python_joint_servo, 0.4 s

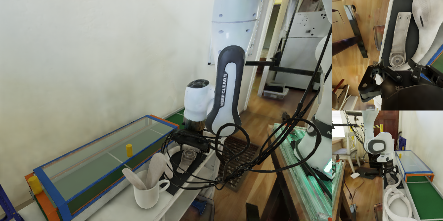R joints 24 39 -17 -145 4 184 101, 422 -15 37, 4 -19 -98, 100 -6 5, 87. Camera 318 571 514, 33 -85 -42, -93 -36 0
arm.servo_j([0.413, 0.677, -0.304, -2.533, 0.070, 3.206, 1.764])
arm.gripper.move(0.087)

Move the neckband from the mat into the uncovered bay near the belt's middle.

arm.servo_j([0.495, 0.558, -0.386, -2.522, -0.237, 3.063, 1.389])
arm.gripper.move(0.088)
